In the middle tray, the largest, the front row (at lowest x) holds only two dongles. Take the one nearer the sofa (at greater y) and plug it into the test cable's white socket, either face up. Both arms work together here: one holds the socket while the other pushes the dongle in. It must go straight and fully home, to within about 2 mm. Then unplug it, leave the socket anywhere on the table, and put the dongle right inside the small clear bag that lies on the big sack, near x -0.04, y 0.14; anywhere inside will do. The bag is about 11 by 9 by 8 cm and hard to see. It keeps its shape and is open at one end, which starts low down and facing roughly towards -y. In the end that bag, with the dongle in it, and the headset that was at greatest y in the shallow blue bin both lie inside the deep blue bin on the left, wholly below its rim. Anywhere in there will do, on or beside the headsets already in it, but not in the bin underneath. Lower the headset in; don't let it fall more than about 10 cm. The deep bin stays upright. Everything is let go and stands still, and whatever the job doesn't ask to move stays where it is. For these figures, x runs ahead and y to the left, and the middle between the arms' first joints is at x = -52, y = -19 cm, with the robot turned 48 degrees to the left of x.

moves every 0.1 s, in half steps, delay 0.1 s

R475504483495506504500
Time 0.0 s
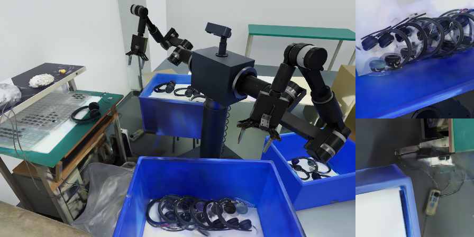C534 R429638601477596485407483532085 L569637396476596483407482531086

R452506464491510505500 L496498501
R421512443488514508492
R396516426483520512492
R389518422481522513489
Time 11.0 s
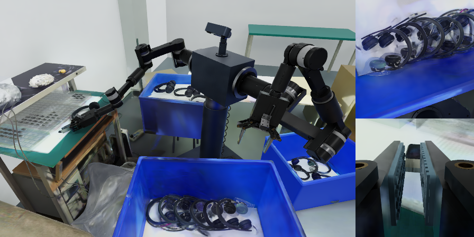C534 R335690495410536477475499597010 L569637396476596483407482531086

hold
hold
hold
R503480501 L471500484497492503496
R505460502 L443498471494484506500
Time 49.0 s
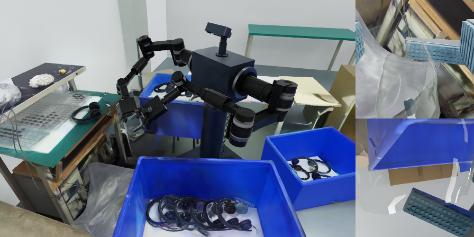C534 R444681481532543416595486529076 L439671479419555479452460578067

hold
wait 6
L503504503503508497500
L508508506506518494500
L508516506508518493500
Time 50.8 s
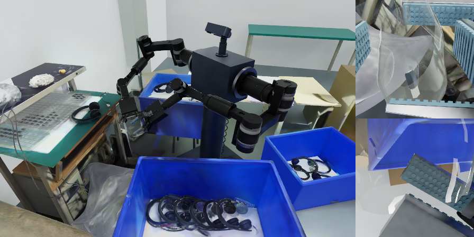C534 R443682481531543415595486528076 L440678482421561494461458582041

L500500500500500500488
L500500500500500500488
L500500500500500500488
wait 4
R500500500500500500514
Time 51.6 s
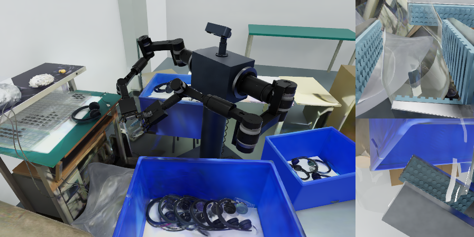C534 R443682481532543416595486528076 L440678482421561494461458582041

R500500500500500500510
R500500500500498500508
hold
hold
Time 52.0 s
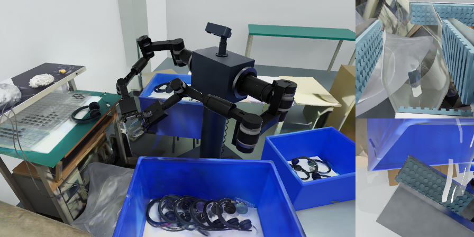C534 R444682481532543416595486529082 L440678482421561494461458582041

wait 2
R489486525
R479472550
R465472588501502508500
R454474617503504516500
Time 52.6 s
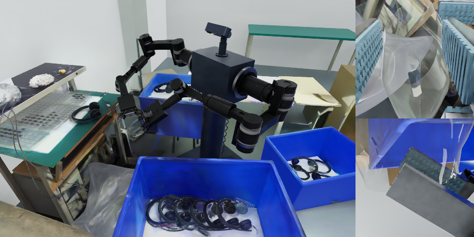C534 R440677491532544416595488529082 L440678482421561494461458582041

R434536597509510539500 L510492480506488500490
R429596565513514561500 L520482459512478498490
R424602537509514575500 L534470431519464494490
R412594520504512585500 L545462409525452493490
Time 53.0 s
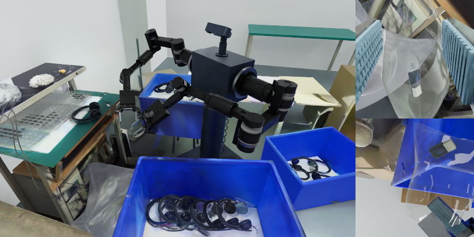C534 R424690506502557418594528521082 L445675474424564487447452570041

R417550516497508590500 L547460403525448493490
R425508515491506590500 L549460403526448491490
R438472534487506587474 L554466405527448493490
R472474531491504548474 L532484447516470497490
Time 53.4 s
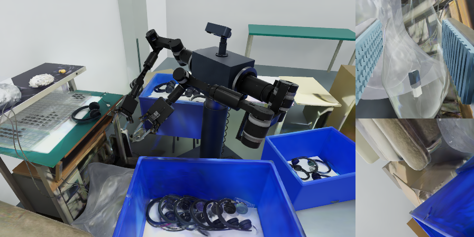C534 R407693511462539416556582512075 L456667453436572473424444532040

R472460537490498556481 L534486444515470495490
R480436579487496580500 L559486419525452492490
R504428611488494582505 L568488409527446493490
R533448622495490572500 L575500411529446492490
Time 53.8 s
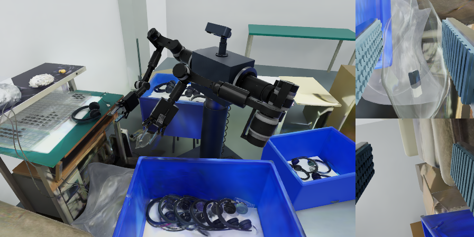C534 R405680525452508413508600505053 L467665439449580468416445498040

R555466625502486561500 L578508414529446492490
R567484623507482551500 L581514417527446493490
R579496619511480545500 L585520420526448491490
R586502616515478537500 L585520420528448490490
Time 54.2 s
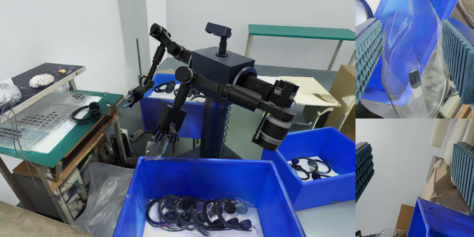C534 R420674551464493407466594506053 L485667420467589468424455453040

R590508613517476530500 L585520420527446493490
R591510611520476527500 L585520420527446493490
R593514610522476522500 L585520422529448492490
R593512610524474519500 L584528425528450495490
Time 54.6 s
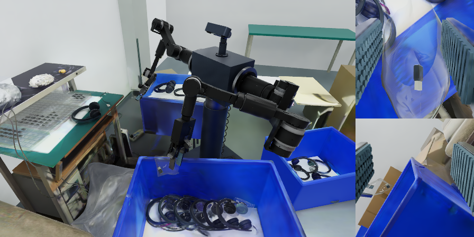C534 R441675575483500401446583510054 L504672403484596479448473419040

R593508610524474519500 L583534427526450495490
R593504610525474519500 L583546433525456498490
R593502610529472516500 L580558439523462500490
R593500610529470517500 L574572449520468504490
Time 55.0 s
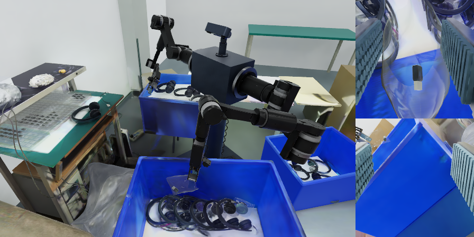C534 R461676598503518402432572511054 L521682389490599493479491403040

R594498607528468520500 L569582460515474506490
R600504601526462525500 L562592472511482509490
R607510596523458530500 L553598482508488512490
R608530579513456538500 L549602489505494513490
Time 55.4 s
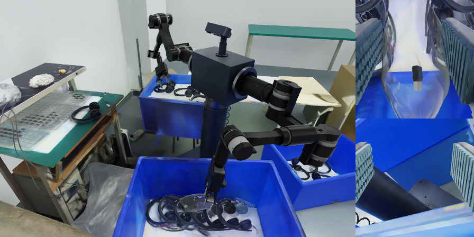C534 R483676620524539411415553501054 L534701382483599501493499400040

R611548564506452542500 L545604495503498514490
R615556545498454543500 L543606496501498515490
R615558534491456541500 L545606495501498515490
R608550524488462534500 L540592499502498512490
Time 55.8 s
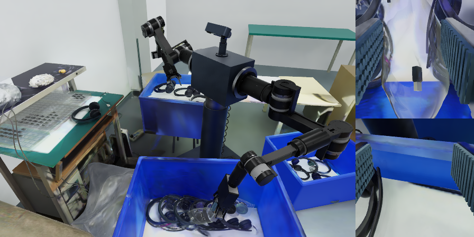C534 R507688631538549422408519467054 L542724381472596501493499400039

R599540519490466531500 L535582498502498512490
R572526513491476522500 L525558498501498508490
R549514508493484511500 L519538500501498504490
R525508504498492505500 L507518502
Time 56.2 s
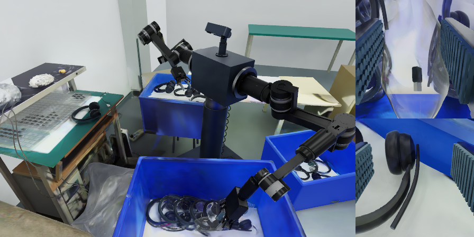C534 R523694634545550426415500448054 L547737382465594502493500400039

R505502502 L503506501
hold
hold
hold
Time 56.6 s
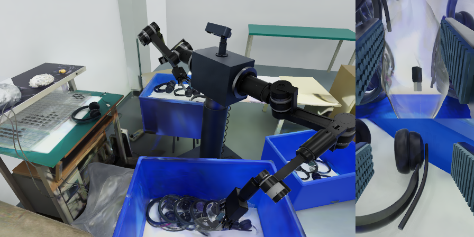C534 R525694634546550427415500447054 L548738383466594503493500400039

R505504496501514497500 L502510499
R509504490501528496500 L504520501
R516516503509550495496 L508534499
R518530517518568496500 L511544501
R521538524523574494489 L513546500
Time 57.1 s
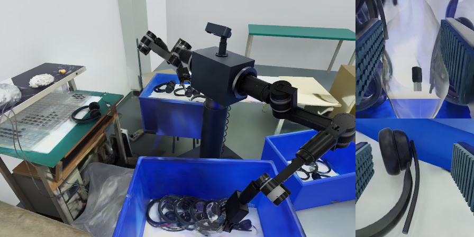C534 R526698634518554418402503480051 L549744382465594502493500400039

R518542528524576496491 L511546501
R517538524523576499500 L511548501
R517536518520576497500 L513548500
R517530513514570497500 L511546501
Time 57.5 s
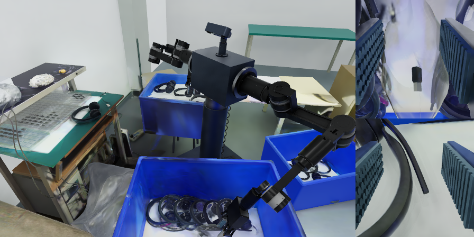C534 R529706638475567430407503537041 L552754381465594502493500400039

R519524512512560498500 L511546501
R516520509510542499500 L507540502
R513518508506528500500 L505534502
R508524504504514499500 L503526501
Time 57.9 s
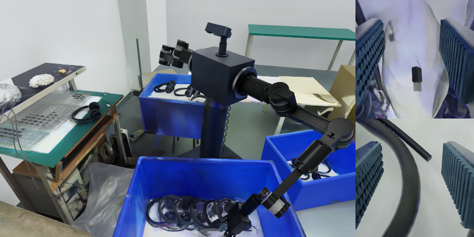C534 R532711640454571447425500566041 L553763381465594503493500400038

R502530499 L501520502
R500530500 L501518502
R500528500 L500518500
R500522500 L500516500
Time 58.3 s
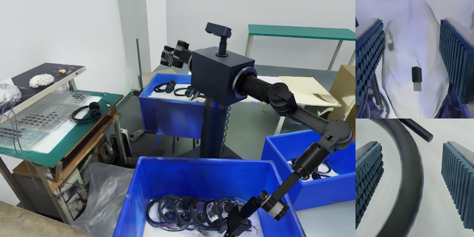C534 R532717641454572449426500567041 L553767381466594503493500400038

R500518500 L500514500
R500514500 L500510500
R500508500 L500506500
R500504500500500500460 L500502500498498501521
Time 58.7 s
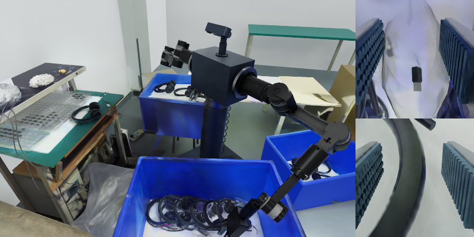C534 R532720641454572449426500567041 L553769381466594503493500400038

R500502500500500500460 L498500501498498501521
R500500500500500500472 L500500500500500500517
R500500500500498500482 L500500500500500500505
R500500500500500500482
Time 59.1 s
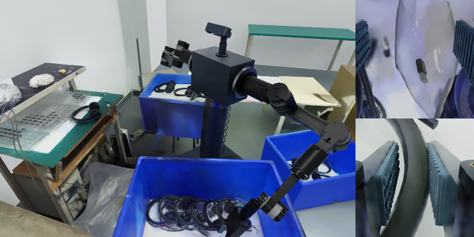C534 R532720641454572448426501567019 L553769381465594502494499400057

R500500500500500500482
hold
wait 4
R503470501 L506486500
R503442501 L511472501
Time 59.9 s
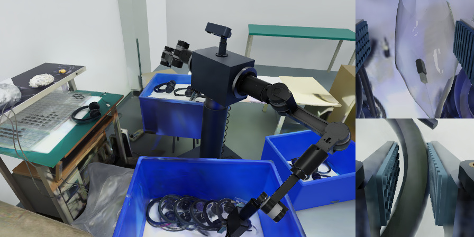C534 R532718641454572449425499566018 L554769382465594502494500400057

R470418481491490505490 L518454496
R436402461486476513490 L522438497
R458422470487448500490 L514426497
R490448484491424486490 L503418497
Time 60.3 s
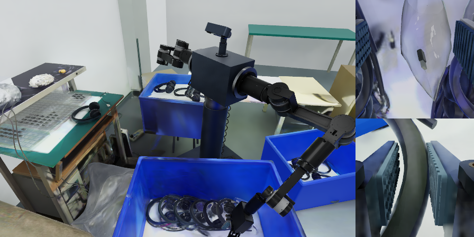C534 R524700635464566434413502550018 L558756382466594502494500400057

R508466506498418482490 L480412498
R520476523501418478490 L461410498501502502500
R483480518497418491490 L453410499
R439482514489416504490 L449410500
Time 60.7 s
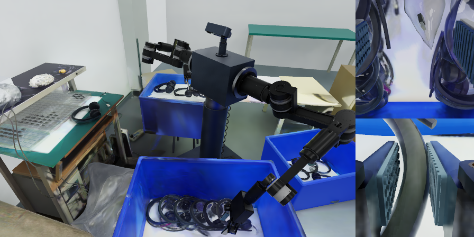C534 R525694637517566427401514490018 L551737382465594503494500400057

R413476498484436510490 L450410502499502503500
R394470486484456516490 L451410500
R402468474483476512490 L450410502
R412466467484490508490 L448410503499502503500
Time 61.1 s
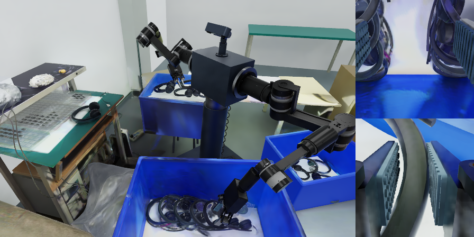C534 R506688635538560430410505456018 L541718382464593502494500400057

R424472458488500502490 L448412507
R431480454491504499490 L447412512499502503500
R431490446494508496490 L447414518
R427498441497512492490 L445418525499502504500
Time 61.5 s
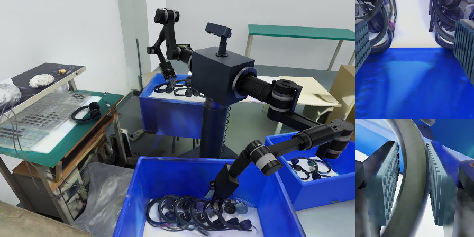C534 R491684626537555425408508461018 L530699385463593502493500400057

R415502432503512490490 L442422535498502505500
R407504426508512491490 L442426541499502503500
R391496421506512498490 L441430550499504504505
R384490421508512497490 L440436554499504504505
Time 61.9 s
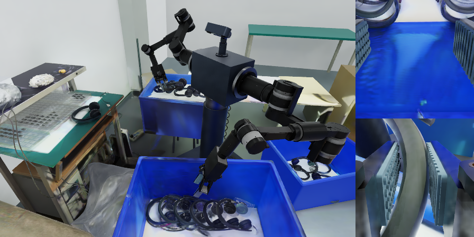C534 R472685611533556424406519473018 L517684393460592502492499400058

R382482422509508501490 L443442562499504503515
R382478426510506503490 L443448568498504505513
R382474428509504508490 L444454572498504505509
R387470424507502508490 L446456576499504504500
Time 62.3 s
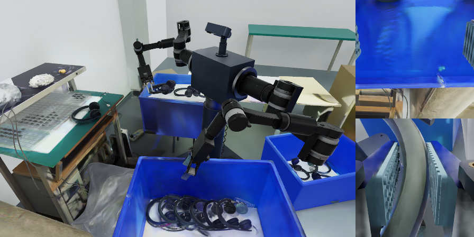C534 R446681596528562427404520481018 L505672407457590502491498400071

R392470419505500509490 L448460577
R396470413506496511490 L449464579499504503500
R407472403506492511490 L453468584498504505500
R417474393504490511490 L456470587
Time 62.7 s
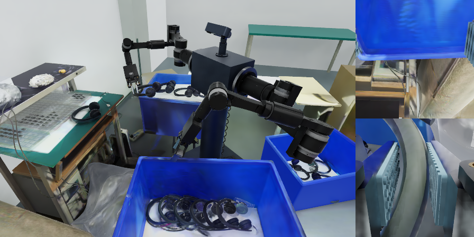C534 R424675577525567430403514480018 L495664424455589502490497401071

R431478384503490509490 L460476588
R441482377503490509490 L463480591499504503500
R457488369503486509490 L469484593
R469492367503486508490 L472488592
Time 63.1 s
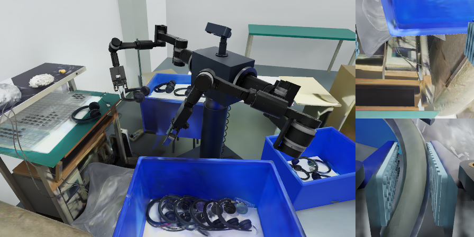C534 R410671552525570433404507472018 L487660443454589502489497401071

R485496364501486508490 L476494595
R494500360501486508490 L479498598
R512506363502484506490 L482500595
R523510363500484506490 L486504596
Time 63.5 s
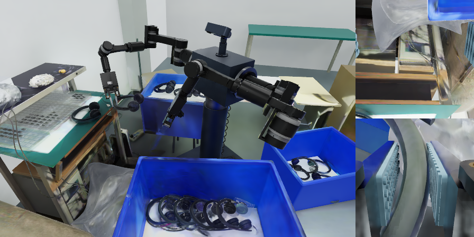C534 R407671522527572436407501462018 L482659464454589502488497401071

R536514365500486506490 L487504598
R545516366499486504490 L486504596
R555518371499484504490 L487504585
R563520377499484504490 L490504575
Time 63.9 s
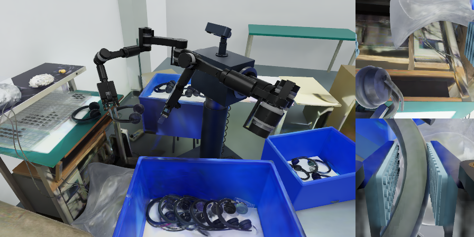C534 R415674494531573439412497452018 L479660483453588502488496401071

R574520382499486503490 L494502555
R581522385499486503490 L496502537
R579520403499486503490 L497500516
R574518420499488503490
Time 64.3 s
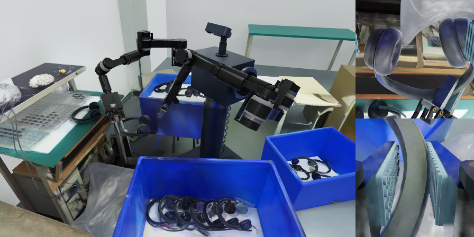C534 R431678470535573442418494443018 L477660491453588502488496401071

R553512444501494502490
R536508464500496500490
R518504483
R505500496
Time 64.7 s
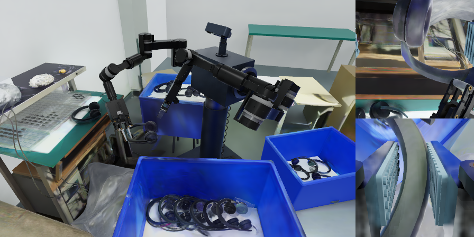C534 R439680462537573443421493439018 L477660491453588502488496401071

hold
hold
L488518502499500503500
L478538503
L464560506498502501500
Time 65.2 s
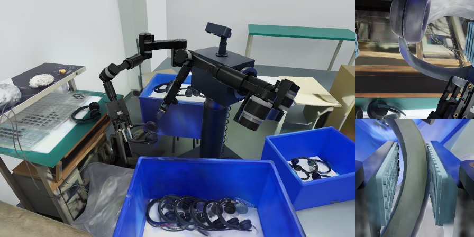C534 R439680462537573443421493440018 L475663491452588502488495401071

L454576507498504501500
L460572505
L468560505
L476546504
